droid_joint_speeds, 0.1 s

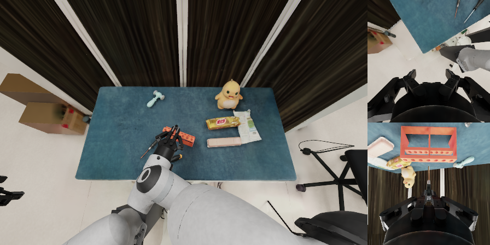R joints 17 4 42 -147 -94 109 -77, 411 40 211, 91 -29 -29, 30 96 -1, 11. L joints 38 -43 21 -150 15 106 31, 153 540 322, -2 -3 -100, -46 -89 3, 85. Camera 188 -11 830, 39 2 -92, 5 -100 0

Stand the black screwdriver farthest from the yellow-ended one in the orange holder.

[-0.04, 0.10, 0.00, 0.02, -0.09, -0.04, 0.05, 1.00, 0.00, 0.00, 0.00, 0.00, 0.00, 0.00, 0.00, 0.00]
